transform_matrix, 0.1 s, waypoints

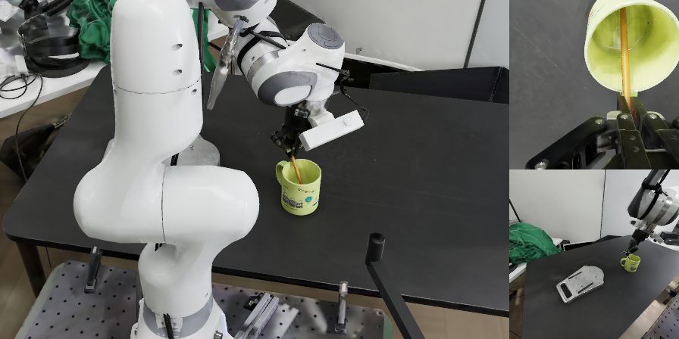R 467 -121 121, 18 16 -97, -68 73 0, 7. Camera -598 -236 1045, 72 13 -68, 18 -98 0
matrix: -0.712 -0.679 0.179 0.467 -0.659 0.734 0.164 -0.121 -0.243 -0.002 -0.970 0.121; gripper: 0.007

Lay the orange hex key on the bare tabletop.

matrix: -0.732 -0.674 0.098 0.481 -0.668 0.739 0.092 -0.104 -0.135 0.002 -0.991 0.162; gripper: 0.000
